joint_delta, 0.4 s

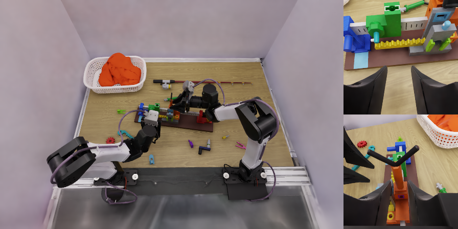R joints 30 107 48 52 -50 -1, 328 34 135, 17 98 -8, 98 -17 -8, 28. L joints -54 69 13 32 -37 -15, 251 125 75, 91 -23 -33, -25 -97 0, 41. Camera -183 49 938, 49 -1 -87, -1 -100 1

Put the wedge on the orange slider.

R450415474497443507501 L500500500500500500501
